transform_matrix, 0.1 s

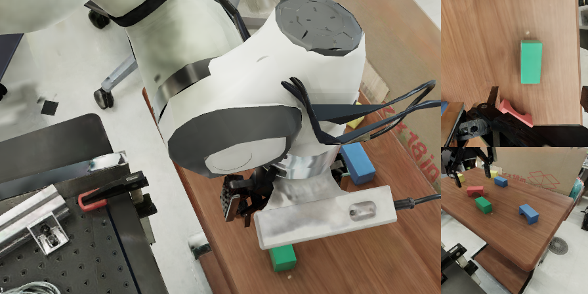R 496 -23 90, 1 2 -100, -99 15 -1, 87. Camera 311 -293 725, 20 52 -83, 93 -36 0
matrix: -0.146 -0.989 0.009 0.496 -0.989 0.146 0.018 -0.023 -0.019 -0.006 -1.000 0.090; gripper: 0.087

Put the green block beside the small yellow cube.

matrix: -0.137 -0.991 0.006 0.497 -0.991 0.137 0.004 -0.037 -0.005 -0.005 -1.000 0.076; gripper: 0.088
